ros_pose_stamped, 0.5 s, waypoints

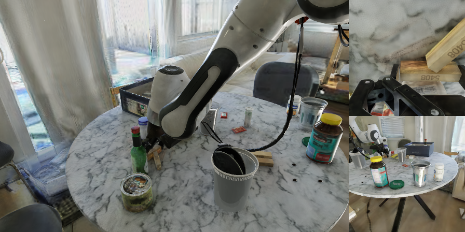R 710 169 10, 30 6 -95, -20 98 0, 83. Camera 122 503 499, 72 -53 -45, -61 -79 -3
pose: {position: {x: 0.7104, y: 0.1688, z: 0.0099}, orientation: {x: -0.100, y: 0.983, z: 0.017, w: 0.153}}
gripper: {position: 0.0827}

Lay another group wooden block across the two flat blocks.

pose: {position: {x: 0.7090, y: 0.1692, z: 0.0110}, orientation: {x: -0.096, y: 0.983, z: 0.017, w: 0.154}}
gripper: {position: 0.0396}
